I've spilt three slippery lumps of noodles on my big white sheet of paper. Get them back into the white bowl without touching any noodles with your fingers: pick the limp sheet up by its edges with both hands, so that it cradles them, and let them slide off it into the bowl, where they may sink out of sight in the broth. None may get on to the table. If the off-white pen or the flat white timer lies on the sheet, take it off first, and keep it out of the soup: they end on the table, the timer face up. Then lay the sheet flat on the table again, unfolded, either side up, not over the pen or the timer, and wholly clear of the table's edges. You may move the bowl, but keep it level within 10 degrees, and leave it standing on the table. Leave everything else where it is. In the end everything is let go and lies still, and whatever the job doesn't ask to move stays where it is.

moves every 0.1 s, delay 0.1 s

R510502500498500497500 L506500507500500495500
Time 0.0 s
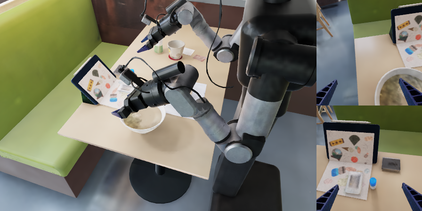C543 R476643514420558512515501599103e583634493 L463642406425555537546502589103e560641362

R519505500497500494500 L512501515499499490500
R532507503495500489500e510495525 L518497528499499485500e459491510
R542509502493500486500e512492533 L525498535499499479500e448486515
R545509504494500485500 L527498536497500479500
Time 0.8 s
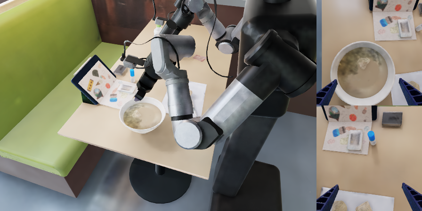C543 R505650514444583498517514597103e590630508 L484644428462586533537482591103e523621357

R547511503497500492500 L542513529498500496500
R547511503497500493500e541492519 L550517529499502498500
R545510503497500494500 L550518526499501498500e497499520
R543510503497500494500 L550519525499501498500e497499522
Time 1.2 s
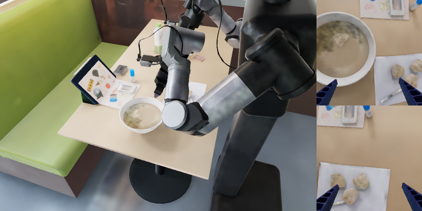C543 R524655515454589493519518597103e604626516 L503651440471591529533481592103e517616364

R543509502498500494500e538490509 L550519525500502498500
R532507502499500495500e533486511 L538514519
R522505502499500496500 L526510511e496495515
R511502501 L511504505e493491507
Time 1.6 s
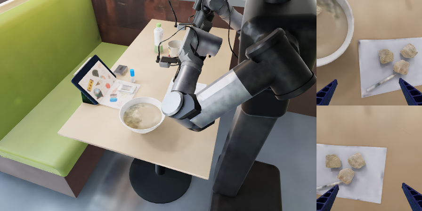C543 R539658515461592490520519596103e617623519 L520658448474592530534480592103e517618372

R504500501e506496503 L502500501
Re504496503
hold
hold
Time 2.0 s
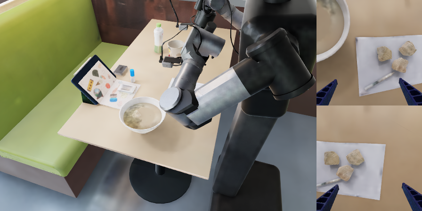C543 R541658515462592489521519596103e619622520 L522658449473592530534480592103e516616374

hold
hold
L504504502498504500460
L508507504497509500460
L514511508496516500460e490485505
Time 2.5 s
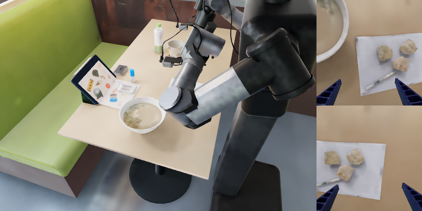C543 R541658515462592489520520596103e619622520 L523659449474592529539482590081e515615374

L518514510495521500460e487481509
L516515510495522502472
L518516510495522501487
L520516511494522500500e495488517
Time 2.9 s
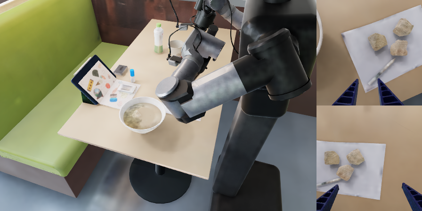C543 R541658515462592489520520596103e619622520 L530665453483594530565488575032e512610378

L518516511494521501500e495486520
L515516510495522502500
L515517508495522501500
L514522508495521501500
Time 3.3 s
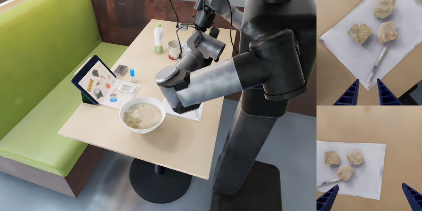C543 R541658515462592489520520596103e619622520 L538671457491596526586495550031e512607385

L514526508494521501500
L512531506494521501500
L509534505495521501500
L505528502496516501500
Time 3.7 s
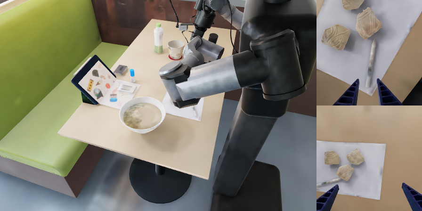C543 R541658515462592489520520596103e619622520 L544683460497598521598499520031e514607392

L503518502497510500500
L502508502498504500500
L500503501
hold
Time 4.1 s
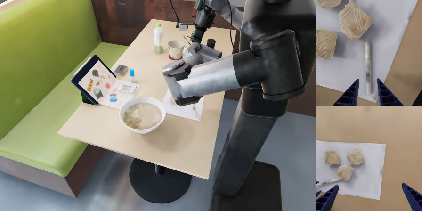C543 R541658515462592489520520596103e619622520 L545689461499599517600500507031e516609395

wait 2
L500513500
L500526500
L501528498
L501523498
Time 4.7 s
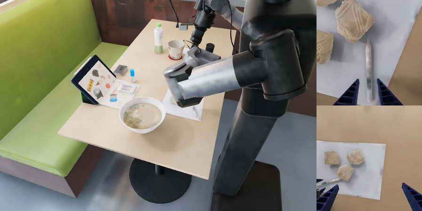C543 R541658515462592489520520596103e619622520 L545695461499598517600500507031e518610395

L501515499
L501509499
L501504501
L502502500
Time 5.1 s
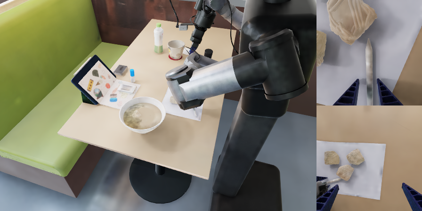C543 R541658515462592489520520596103e619622520 L545701460499599517600500507031e519613395

hold
hold
L501501500500499500469
L501500500500499500469
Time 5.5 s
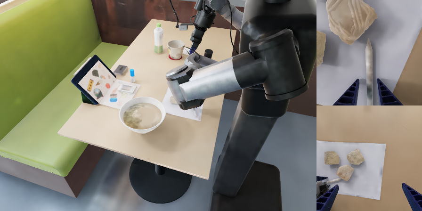C543 R541658515462592489520520596103e619622520 L545701461499599517600500507024e519613395

L501500500500500500483
L501500500500500500494
L501500500500500500494
L501500500500500500494
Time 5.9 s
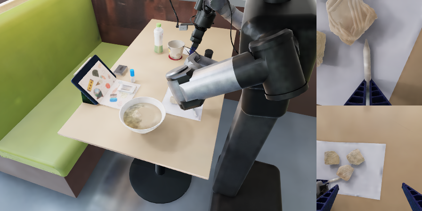C543 R541658515462592489520520596103e619622520 L545701461498599517600500508007e519613395

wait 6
L500491500
L500481500
L496477495501494500494
L494480488501487500494
L494489484501482500494
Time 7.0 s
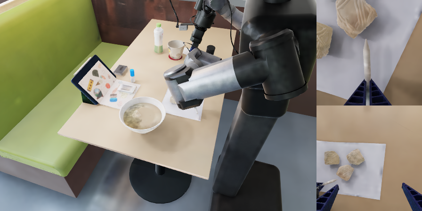C543 R541658515462592489520520596103e619622520 L545695458498599517599500515007e518612393

L496495482501479500494
L496499479500479500494
L496499480500479500494
L495499479500478500494
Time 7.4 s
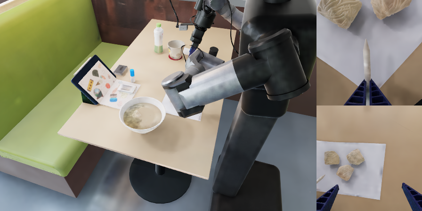C543 R541658515462592489520520596103e619622520 L543693450492598516590500544007e517614386

L495499479500478500494
L495500479500478500494
L495500479500478500494
L495500478500478499494
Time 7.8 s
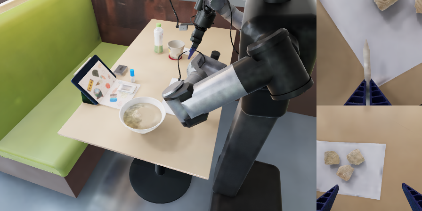C543 R541658515462592489520520596103e619622520 L541693440487598511567501574007e518618377

L495499479501478500494
L495500480501478500494
L497502481500478499494
L496509484500483500494
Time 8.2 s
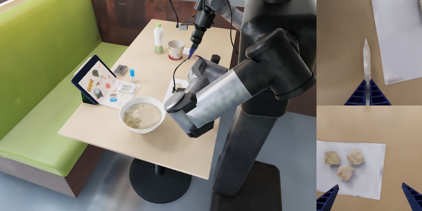C543 R541658515462592489520520596103e619622520 L539693431484599507538500592007e520620370

L496516487500489500494e501500490
L498517492499495500494e498498496
L496515497
L498511501
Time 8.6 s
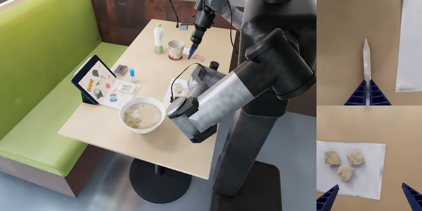C543 R541658515462592489520520596103e619622520 L538699428484599505530500596007e521621367

L498508500
L499504500
hold
hold
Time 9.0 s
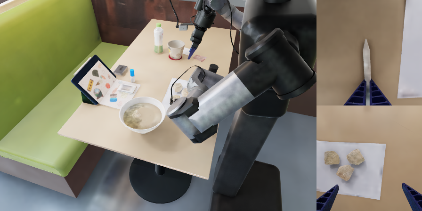C543 R541658515462592489520520596103e619622520 L538701428484599505530500596007e521622367

hold
R499515501503501500460 L499500500501500500524
R499529503507503499460 L499500500501500500524
R501546501508504497460e512500496 L500487499500500500518
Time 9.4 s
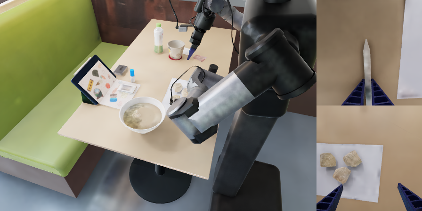C543 R541662517462592494522515596080e620622519 L538701428483598505530500596020e521622367

R500556502510505496460e510501495 L500473500
R504553501508503495472 L488466514502500503500
R503544496504501497488 L478466525502500506500
R502530500503501499500 L465481540503500509500e486482533
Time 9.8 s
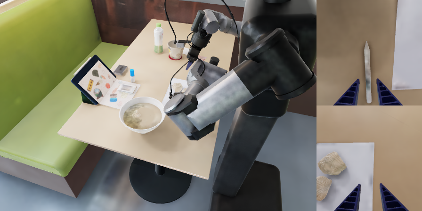C543 R540682518466594508528502596032e624624516 L535691431481598505530501596030e519619370

R502521499501501499500 L455497550504500511500e490484537
R500510500 L462502538503500510500
R501504499 L475502525502499507500
L488501511
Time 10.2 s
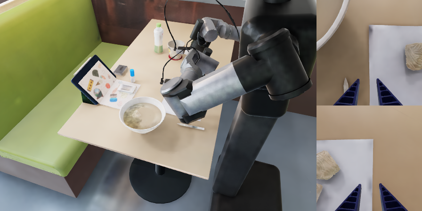C543 R541689518467594510529500596031e624626513 L522689447469595510530500596030e516615381

L495499503
hold
hold
hold
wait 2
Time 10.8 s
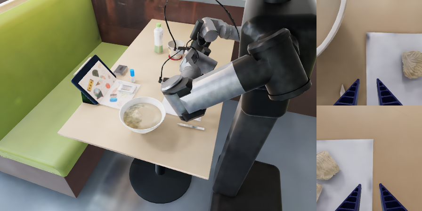C543 R541689518467594510529500596031e624626513 L520689449467594510529500596030e516614383

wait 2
R500513500 L500513501
R499526500 L501526501
R501527499 L502529497
R501522499 L502523498
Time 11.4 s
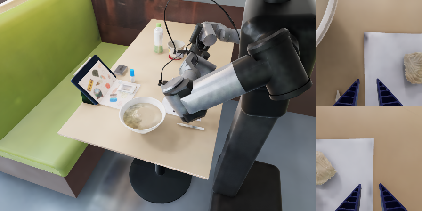C543 R540696518466594510529500596031e624627511 L519695450467594511529499596030e518616383

R501514500 L501516499
R501509500 L502511499
R500504500 L501505499
L502502499
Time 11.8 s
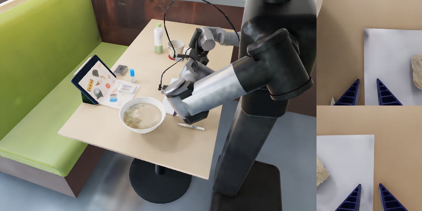C543 R540701518467594510529500596031e624628509 L519701449467594510529500596030e519618384

L502501499
L501501499
L501502499
L501502499
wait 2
R500500500500500500469 L501500500500500499470
R500500500500500500469 L501500500500500499470
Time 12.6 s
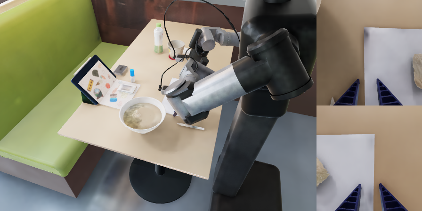C543 R540701517467594510529500596017e624628509 L520701450467594511529499596018e520618383

R500500501500500500483 L500500499499500500483
R500500499500500500492 L500500501500500500492
R500500499500500500492 L500500501500500500492
R500500500500500500492 L500500501500500500492
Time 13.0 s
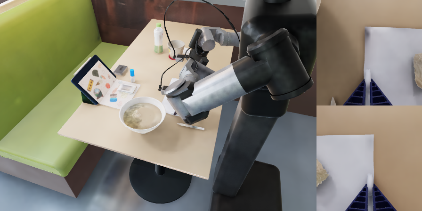C543 R540701518467594510529500596009e624628509 L520701449467594510529500596009e520618384

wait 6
R500494499 L501495501
R500489498 L501489502
R498481498 L500480504
R498475497 L499474506501500501492
R496472497501499503492 L500471507502501503492
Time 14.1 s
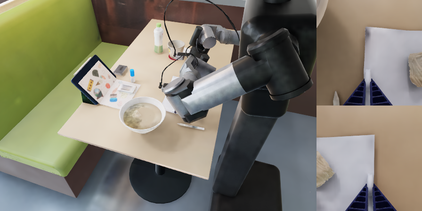C543 R541695516467594510529501596009e625627511 L520695450467594510529500596009e518616384

R496471498501499505492 L499471506503501504492
R498472498499499505492 L499470506504501503492
R498471499498499505492 L499470505505501503492
R499470502498499504492 L499469503506502502492
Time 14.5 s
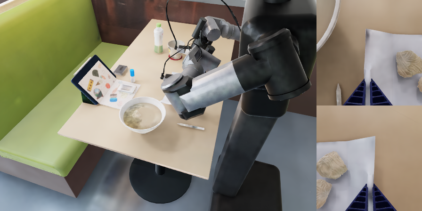C543 R539683514461592507527505596009e626625513 L521683452464592515531496595009e515612384

R499469503497498503492 L498469501506503501492e485480493
R499476504498499502492 L498476501504501500492e486479497
R499483505499500502492 L498482501502501501492
R499492503 L498491500
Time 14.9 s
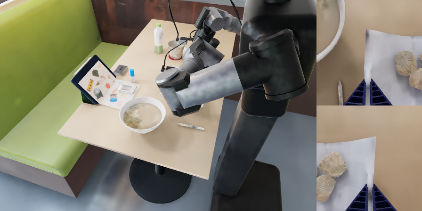C543 R539674513458591501525510596009e627623515 L521674453464591522533491594009e512607383

R500497505 L497496500
R500499503 L498498499
R500499503 L498498500
R500499503 L498499500
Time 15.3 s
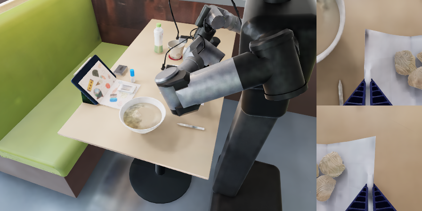C543 R539673514458591501525510596009e628623516 L521673453464591522533490594009e511607382

R500499503 L498499500
R500499502 L498499499
hold
hold
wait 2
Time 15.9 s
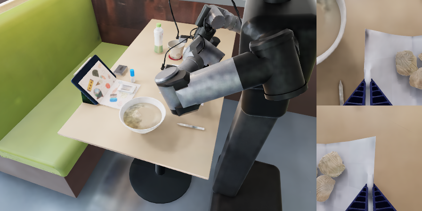C543 R539673514457590502525510596009e627623516 L521673453464591522533491594009e511606382

hold
R496494495 L495494495501501499492
R492488489499500500492 L491488489
R483476476497500501492 L482476479503503499492
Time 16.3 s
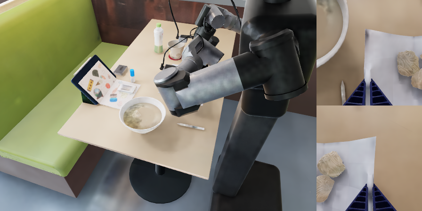C543 R538671513458591502526510596009e623623517 L518671450465591522534490594009e509603376

R478468466495500501492e460495518 L476467472504505498492e484468452
R474464461496499502492e453490520 L473464468504504498492e489464445
R476465462497499501492 L474465468504504499492
R479469455496499501492 L477471462504503498492
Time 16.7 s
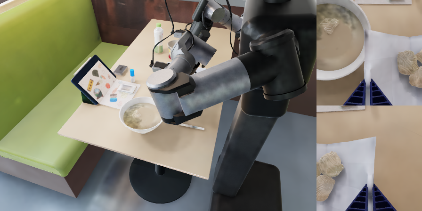C543 R531659500458591498528515595009e610621522 L509658439469591528539485591009e505593359

R481474451496499501492e447489504 L480476456504503497492
R486481446497499499492e445475510 L485483452502503497492
R490487446499500497492 L487488449499501497492
R494493444500500497492 L492494448499501497492e534472452
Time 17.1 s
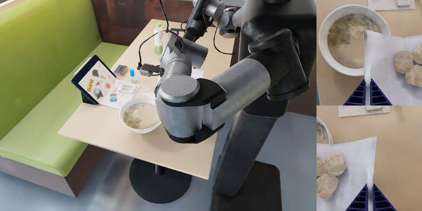C543 R524649480458591494530520593009e588616523 L501649420474591533543481588009e512578333

R496497442500500497492e444476486 L493498447499501497492e539470455
R499499443499499497492 L496501445499501496492
R498499443499499497492 L495501445499500497492
R499500459e465483477 L495502459
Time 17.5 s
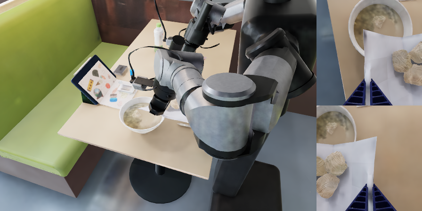C543 R522648456462592493532520592009e566608517 L498648398479592532545480587009e527564317

R500500475e477483487 L497502474499499498492
R500501489 L500502488
R501501495 L499501495
hold
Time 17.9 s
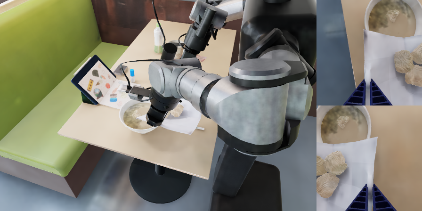C543 R521648447463593493532520593009e557604511 L497648388481593531545480587009e534556313

hold
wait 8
R498500501499501497492 L498500501499500498492
R496500501498501495492 L496500502498500496492
R491498503497500494492e496482509 L492498505498500494492
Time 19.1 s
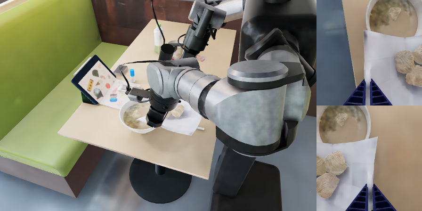C543 R522648447466594492533520592009e557603511 L497648388483594530543480588009e533557314

R491499504497500492492e495477512 L491498505497500492492
R489499507498501492492 L489498505497500492492
R490500505497501491492 L489498505497500492492
R490499505496501492492e497483506 L489497505497500493492
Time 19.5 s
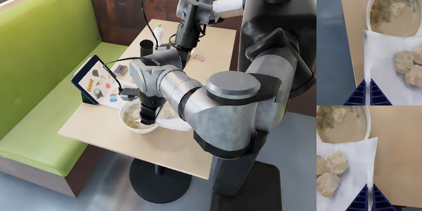C543 R519648448478597487535520592009e556597514 L494649389495597525541479589009e526565317

R491499504496501493492e496479507 L490497505497500493492
R491499507499501494492 L492498504498500494492
R493499505499501495492 L493498503498500495492
R494499503498500495492 L494498503498500496492
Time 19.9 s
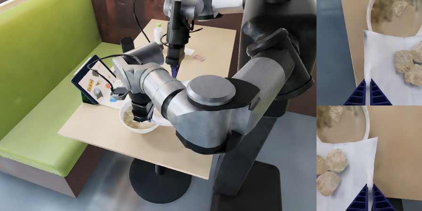C543 R516648449488598482538521590009e554592515 L491648390505598521539479590009e519570323

R494499503498500495492e497488501 L494498504498500496492
R494498503498501495492e496485502 L495498503498500495492
R494499505499501496492 L495498503498500495492
R494499504499500496492 L494498503498500496492
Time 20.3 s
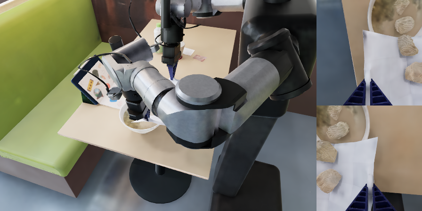C543 R514647450495598479539521590009e553588515 L489647391512598517537479590009e515573328

R495498503498500495492 L494498504498500496492
R494498503498500495492 L495497504498500495492
R494498503498500495492e495489498 L495497503499500495492
R494498502498500495492e495488498 L494497503499500495492
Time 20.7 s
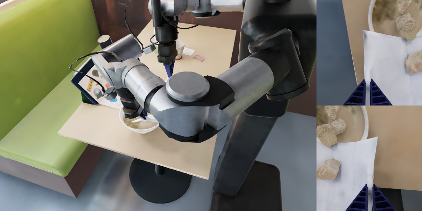C543 R512647450504597475540521589008e551587513 L487647392520597514536479591009e511576334

R493499506499501496492 L494498503498500495492
R494499504498501495492 L494498504498500495492
R494499503498500495492 L494498504498500495492
R494499502498500496492 L495498504498500496492
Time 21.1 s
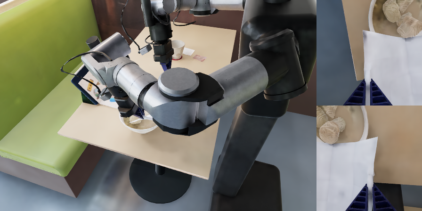C543 R510646452510596473542520588008e549584511 L485646393526596512534479592009e508577340

R495499502499500497492e496491496 L496498503498500497492e494491513
R497499501e497491499 L498498502e496490507
R498500503 L498499500
R500500502
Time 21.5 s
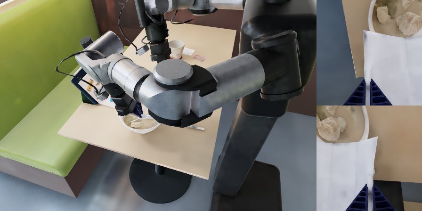C543 R509646452513595472543520588008e547582509 L483646394530595510533480592009e506575344

R499499502
hold
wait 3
R505499510501500504492 L506498510502500504492
R509498520503499508492 L511497519504500508492
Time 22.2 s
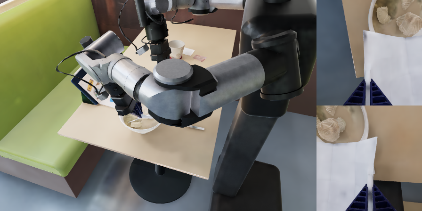C543 R509645454511596472542521588008e551581513 L484646395527596511533480592009e507575342

R517497533505498513492 L521497531506500513492
R522496541507498517492 L527496540507499517492
R527500547507497516492 L533498546505501516492
R529503547506496513492 L535502548503500514492
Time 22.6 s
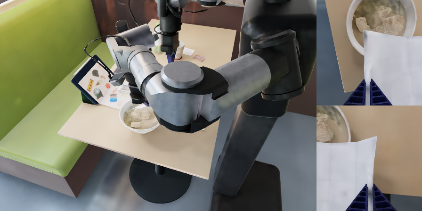C543 R515644469493598481537521590008e563578527 L491644409508598519534480592009e508573339

R530508552506497509492 L537507553502500511492
R531511553505497507492 L537510553501500508492
R531513554505498506492 L537512553500500507492e484524556
R531513555506498506492 L536512553499499508492e489525565
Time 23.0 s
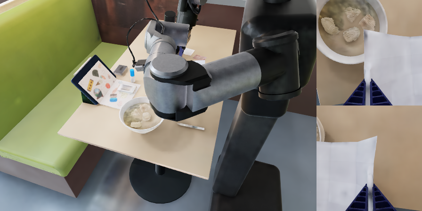C543 R527647491479597488530518594008e587572540 L506648430491597521533483593009e504577353

R530519553506498506492e559477507 L536517552500499509492
R529524551506498507492e553475500 L533522549500499510492
R522540535507500505492 L523539530496498509492
R515553520508502502492 L512552516494498508492
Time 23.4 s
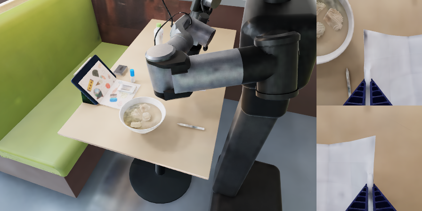C543 R537656513469595498526511596008e609565543 L519656451477595521532487594009e503587379

R508559501506502501492 L502558500493498506492
R503559496506502501492 L498559491494498505493
R503554496504501500492 L497554489496497503493
R505549500 L500549491497498500493
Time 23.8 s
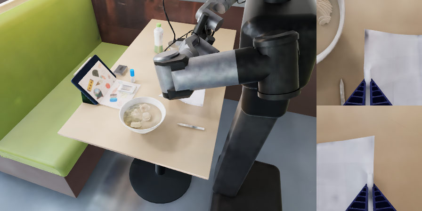C543 R539679516466594508528502596008e607580543 L520679453468594513531497595009e509598389

R504544504501502499492 L498543493
R504541504 L499541492498499500492e513527495
R503529503 L499530494e511522496
R504520502 L502521495
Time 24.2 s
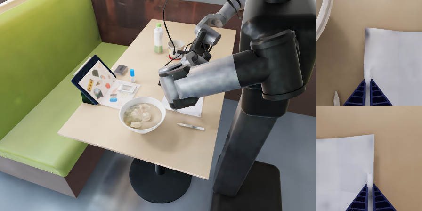C543 R540696517466594510529500596008e606592540 L520696450467594511530499596009e513607388

R502513500 L499511498
R502509499 L500508498
R501505500 L500504499
R502503499 L500502499
